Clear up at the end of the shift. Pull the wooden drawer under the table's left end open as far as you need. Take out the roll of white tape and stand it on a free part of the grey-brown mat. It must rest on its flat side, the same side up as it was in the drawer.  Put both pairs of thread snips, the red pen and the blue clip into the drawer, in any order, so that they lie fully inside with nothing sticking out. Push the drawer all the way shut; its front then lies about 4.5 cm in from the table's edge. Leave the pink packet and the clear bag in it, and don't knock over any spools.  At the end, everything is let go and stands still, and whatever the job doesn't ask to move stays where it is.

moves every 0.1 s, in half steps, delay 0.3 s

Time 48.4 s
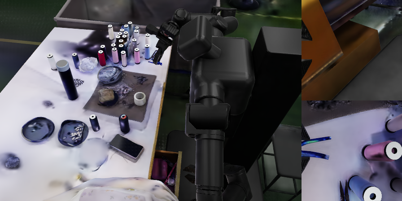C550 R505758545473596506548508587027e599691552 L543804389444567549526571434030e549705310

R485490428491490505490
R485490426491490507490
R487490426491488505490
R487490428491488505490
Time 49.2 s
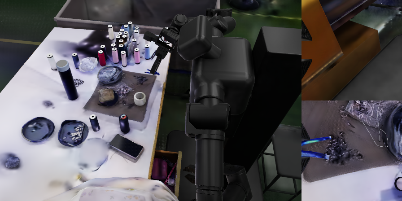C550 R500754517466594491534521592027e595693553 L543804389444567549526571434030e549705310

R485488426491488507490
R487488426493488507490
R487488426493488505490
R487490426491488505490
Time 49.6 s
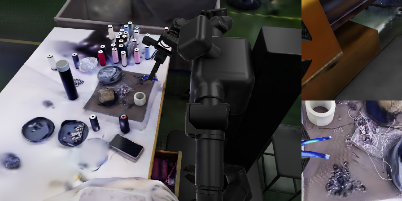C550 R497752502464591482526528592026e590694555 L543804389444567549526571434030e549705310

R487490428491488507490
R489490426491488507490
R492490424491488505490
R492492424494486503490
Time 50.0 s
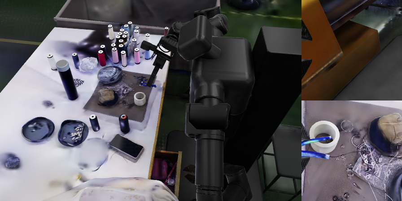C550 R494751488462589474518534592026e581694557 L543804389444567549526571434030e549705310

R494492425494486503490
R492494424493488505490
R496498425494488503490
R500498421492486501490
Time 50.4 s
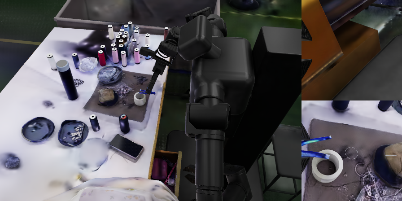C550 R493749473463587467509539592026e572699556 L543804389444567549526571434030e549705310

R502500424492486501490
R505504426494488501490
R509508427496488499490
R514510425494486497490
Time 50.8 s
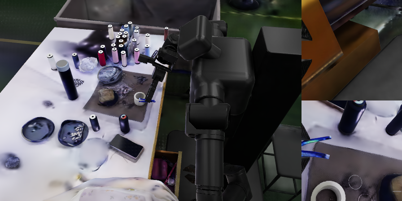C550 R494749458465584459500543590026e565711549 L543804389444567549526571434030e549705310

R516510425494486497490
R517514430497486496490e460528463
R523516428499486496490e458522464
R523518432501488496490
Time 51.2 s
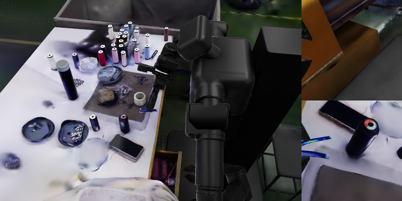C550 R496751443470583454493546588026e559720539 L543804389444567549526571434030e549705310

R527518431499486494490
R527520433499486494490
R527520435499486494490
R527520433499486494490e464510463
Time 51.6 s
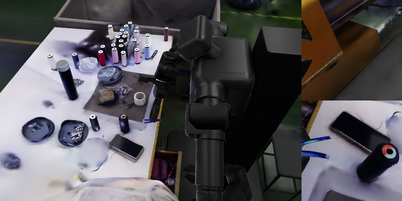C550 R501755430478584451487548587026e552726531 L543804389444567549526571434030e549705310

R527520433499488494490e462508465
R527520435499486496490
R529520433499486496490
R527522433501486494490
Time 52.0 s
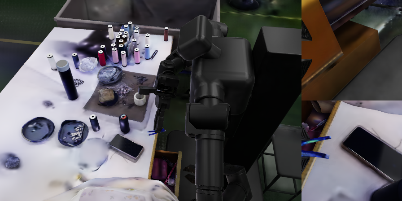C550 R507759417486585449482549585026e547729521 L543804389444567549526571434030e549705310

R527522433501486494490e466504453
R527522435501488494490e463500459
R522532440502490496490
R517542444504490499490
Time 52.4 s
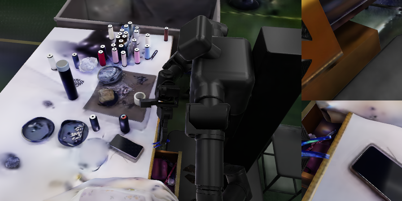C550 R513763403495585447476550583026e542731512 L543804389444567549526571434030e549705310

R508554455508494501490
R501562464510498503490
R495564477511502505490e483498474
R490564485513506506490e483496478
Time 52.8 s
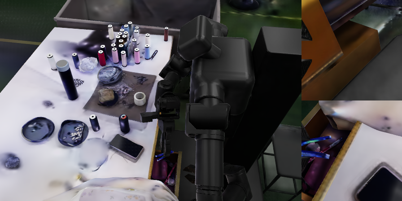C550 R516771392498586450472548583026e537732504 L543804389444567549526571434030e549705310

R485564490513504508490
R487562490513504508490
R489560493511506507490
R493554491509504505490
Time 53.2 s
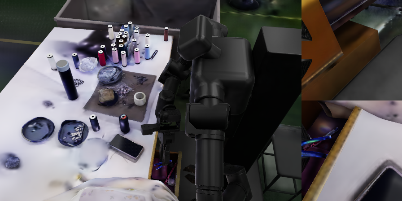C550 R513784389493590457473539588026e535732497 L543804389444567549526571434030e549705310

R499532494508502503514
R501510496502500500514
R500500498500500500513
R500502500500500500506e485494504
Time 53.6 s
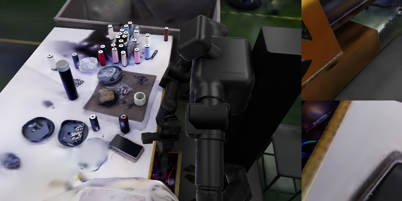C550 R511794388488593464474532591027e535732493 L543804389444567549526571434030e549705310

R501484504e483492508
R501466508
R505444511494500497500
R506430515491500495500
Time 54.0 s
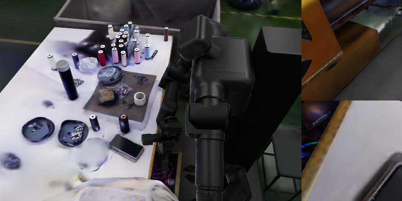C550 R512793388488593464474532591039e535732493 L543804389444567549526571434030e549705310

R504432517490500497500
R506438513490500497500
R505466509494500497500
R500490502e487492510
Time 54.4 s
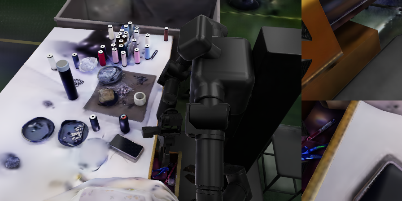C550 R513781390491591460475537590039e533731497 L543804389444567549526571434030e549705310

R500500500e487492506
hold
hold
hold
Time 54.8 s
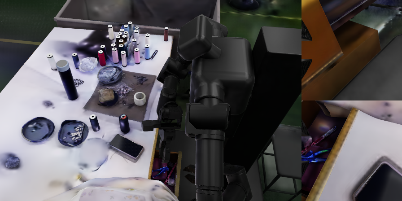C550 R513777392491590458475539589039e533731501 L543804389444567549526571434030e549705310

R504490529500492502500
R507482557499486506500
R500480566501486506500
R502478565501486506500
R500476566499486508500
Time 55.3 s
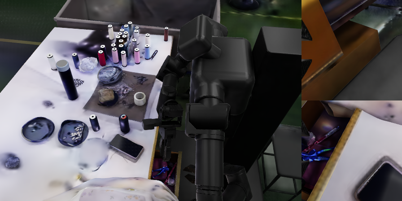C550 R515775397492590457470539587039e532729506 L543804389444567549526571434030e549705310

R501478569499486506500e487462573
R499478570501484506500e487458571
R501476571503484508500
R501476569501486508500
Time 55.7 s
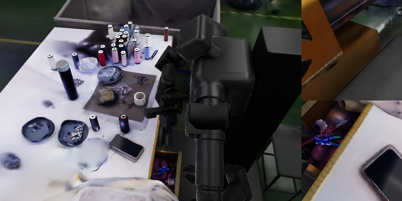C550 R516771410494590456460538583039e531724519 L543804389444567549526571434030e549705310

R501478569499486506500
R499480572501486504500
R497480570503486506500
R495480570501486506500
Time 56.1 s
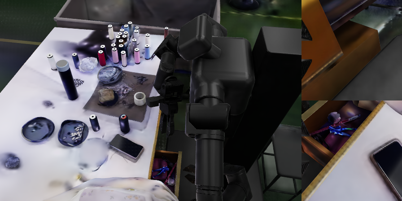C550 R518767424495590456449536578039e531715533 L543804389444567549526571434030e549705310

R499480572501488504500
R495482574503490504500
R497482570504488502500
R495484574504488502500
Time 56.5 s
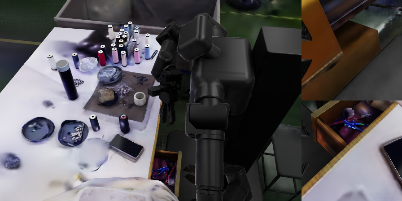C550 R518763438498590456440534573039e534705545 L543804389444567549526571434030e549705310

R491484571504490502500
R491486573506492501500
R491486573506492501500
R491488573506492501500
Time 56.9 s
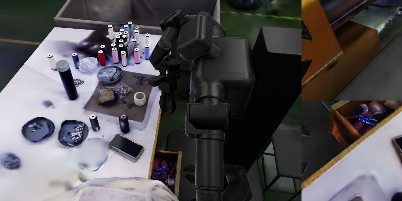C550 R519760452501591458433532567039e539694554 L543804389444567549526571434030e549705310

R488490575506494501500
R488490575506494499500
R486490577506494499500
R484492575506496499500
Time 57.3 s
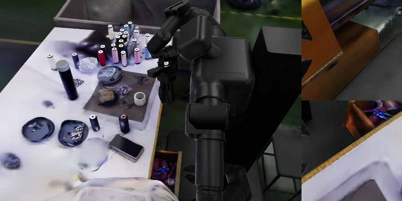C550 R519757466505592461429531564039e545684560 L543804389444567549526571434030e549705310

R486494575508496497500
R488492575508496497500
R486492575508496497500
R486492575508496497500
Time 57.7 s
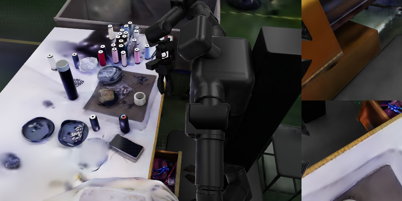C550 R518756481510593465427531561039e552676564 L543804389444567549526571434030e549705310

R487492573506496497500
R488492575506496497500
R491492573508494497500
R493492572508494497500
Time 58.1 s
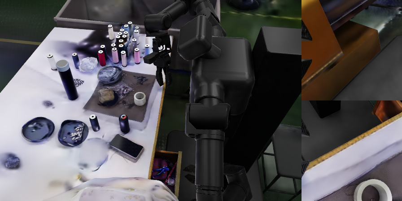C550 R517754496515594470426531560039e556670565 L543804389444567549526571434030e549705310

R493492572506494497500
R495494572507494495500
R499496570507494495500
R500496566507496495500
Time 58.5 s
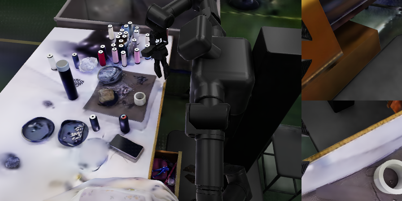C550 R515753511519595475424530558039e562665566 L543804389444567549526571434030e549705310

R499496570507496495500
R497496570507494495500
R499498574507496493500
R499498572507496493500
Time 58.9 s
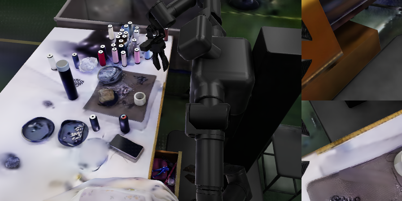C550 R514751525523595481422530555039e566661566 L543804389444567549526571434030e549705310

R497496574507496495500
R497494572507496495500
R497494574507496495500
R495496574507494495500e498480498
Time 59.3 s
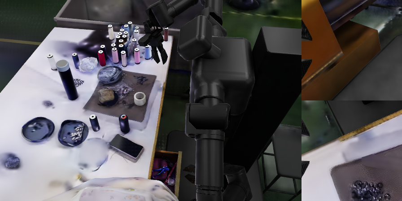C550 R513750540528595486421531553039e569657566 L543804389444567549526571434030e549705310

R494494576507494495500e496482498
R499494574507496495500
R497496574507496495500
R495494574507496495500
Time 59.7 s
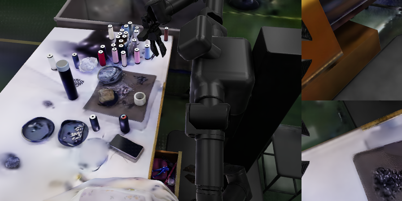C550 R512749555531595492420531551039e569655566 L543804389444567549526571434030e549705310

R495494572507496495500
R495496572507494495500
R493500572506494497500
R488514565503494504500
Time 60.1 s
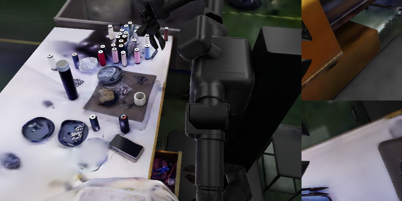C550 R512747569535594498419532549039e569654566 L543804389444567549526571434030e549705310

R482528560503492510500
R485542540500492514500
R485550520498492518500
R489546507498494516500e502484498
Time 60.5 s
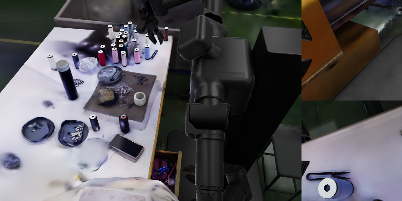C550 R508749583533594503415528546039e568655566 L543804389444567549526571434030e549705310

R492540503498496514500e502484498
R498524500499498508500
R500520500499498506500
R496522498499498510500
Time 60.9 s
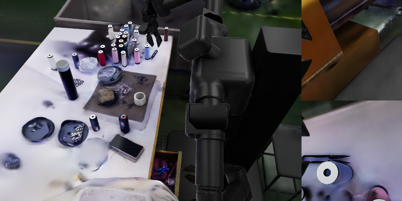C550 R504759585520598503410517541039e569654566 L543804389444567549526571434030e549705310

R499518496497498506500
R500512500498498504500
R494514499499498506500
R498514500
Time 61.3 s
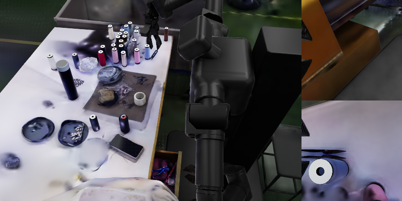C550 R504762584515599502409513540039e569653566 L543804389444567549526571434030e549705310

R498512498499498504500
R494514497497498508500
R498514498497498506500
R498510502
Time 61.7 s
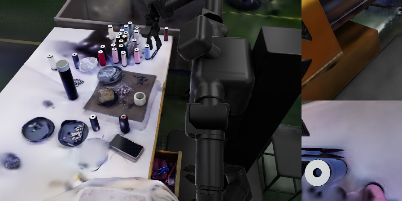C550 R503765584511599502408510538039e569653566 L543804389444567549526571434030e549705310

R498506502
hold
hold
hold
